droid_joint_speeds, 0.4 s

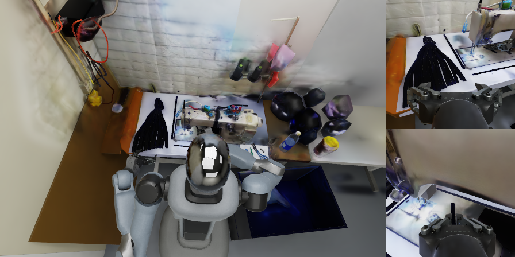R joints -24 58 -41 100 67 -24 40, 543 22 36, 71 35 -62, 44 -90 0, 9. L joints 110 -79 -72 -136 -13 34 44, 299 323 140, 77 -22 -59, -28 -96 -1, 103. Camera -196 44 1329, 50 1 -87, 6 -100 2

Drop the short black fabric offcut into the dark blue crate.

[-0.03, -0.13, 0.02, 0.16, 0.05, -0.04, 0.04, 0.97, 0.00, 0.00, 0.00, 0.00, 0.00, 0.00, 0.00, 0.00]
